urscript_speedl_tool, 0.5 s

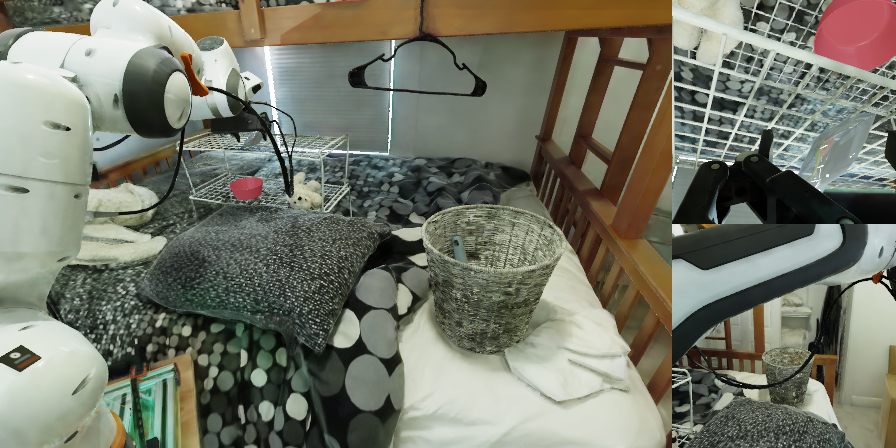R -285 268 1062, 2 81 59, -100 1 1, 83. Camera 623, -3 49 87, 100 5 0

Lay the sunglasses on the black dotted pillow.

speedl(in_tool([0.002, 0.000, 0.010, 0.00, 0.00, 0.00]), a=5)
rq_move(14)
